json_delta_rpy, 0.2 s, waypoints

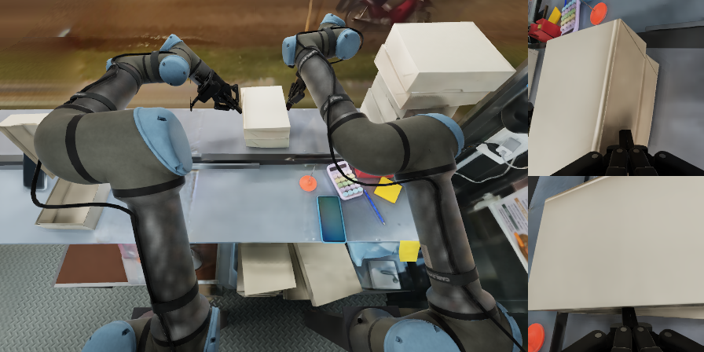R 772 -95 94, -37 46 -80, 92 9 -37, 0. L 755 97 97, -15 -63 -76, -24 77 -59, 0. Camera 89 -3 737, 49 1 -87, 0 -100 -1

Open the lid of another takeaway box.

{"right": {"rotation": {"roll": 0.1, "pitch": -0.1, "yaw": -0.2}}, "left": {"position": {"x": -0.6, "y": -0.9, "z": -2.7}, "rotation": {"roll": 0.3, "pitch": 0.5, "yaw": 0.3}}}
